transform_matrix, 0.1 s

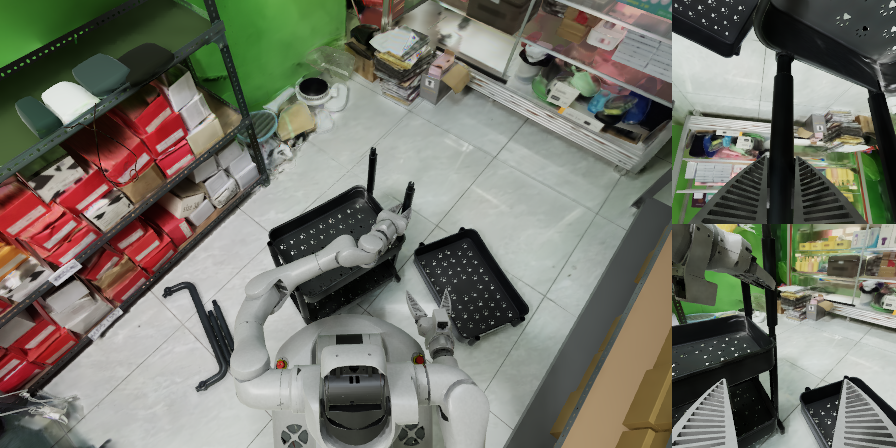R 338 -267 529, 93 -1 -38, -2 -100 0, 119. L 644 -223 588, 75 -48 -46, 54 84 0, 25. Camera -138 21 1786, 52 1 -85, -3 -100 -3
right matrix: 0.378 -0.016 0.926 0.338 -0.011 -1.000 -0.013 -0.267 0.926 -0.005 -0.378 0.529; gripper: 0.119
left matrix: -0.386 0.541 0.747 0.644 0.247 0.841 -0.481 -0.223 -0.889 -0.001 -0.458 0.588; gripper: 0.025

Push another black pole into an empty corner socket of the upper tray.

left matrix: -0.389 0.539 0.747 0.644 0.247 0.842 -0.479 -0.222 -0.888 -0.002 -0.460 0.583; gripper: 0.000
